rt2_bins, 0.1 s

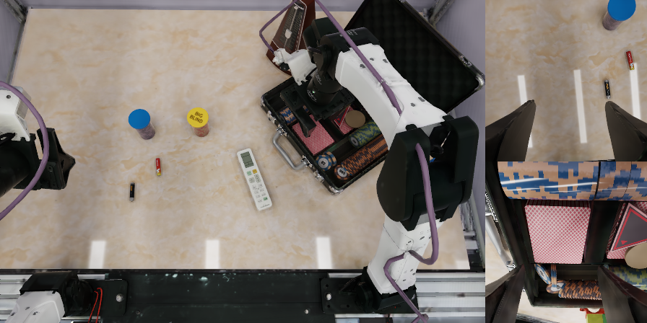R 373 -212 74, 6 6 -100, 56 -83 -2, 74. L 242 302 216, 73 -6 -68, -9 -100 0, 69. Camera 45 -30 779, 31 -1 -95, -1 -100 1

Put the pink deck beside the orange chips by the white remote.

0 128 128 128 128 128 128 55 128 128 128 128 128 128 66
